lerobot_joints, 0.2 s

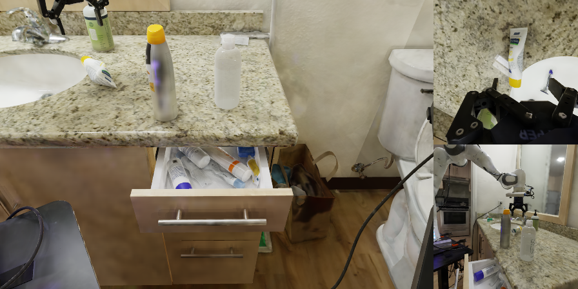R joints -26 23 -21 -104 9 125 -58, 459 447 125, 1 -2 -100, -100 -9 -1, 88. Camera 330 -342 386, 42 63 -65, 84 -55 0
{"j1.pos": -26.4, "j2.pos": 22.5, "j3.pos": -21.2, "j4.pos": -104.0, "j5.pos": 9.0, "j6.pos": 124.9, "j7.pos": -58.1, "grip.pos": 100}

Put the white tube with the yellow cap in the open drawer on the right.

{"j1.pos": -27.3, "j2.pos": 23.4, "j3.pos": -20.8, "j4.pos": -102.1, "j5.pos": 10.7, "j6.pos": 123.7, "j7.pos": -59.9, "grip.pos": 100}
